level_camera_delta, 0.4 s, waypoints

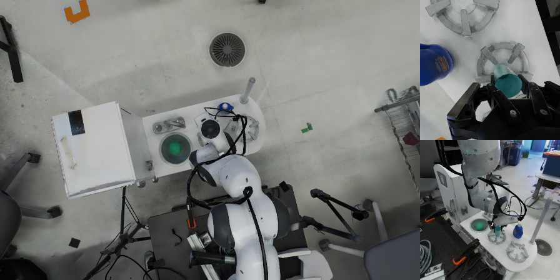R -5 1433 118, 0 100 0, -25 0 -97, 48. Camera 1503, -1 100 7, 100 1 0

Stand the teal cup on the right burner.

R646475534499500500460
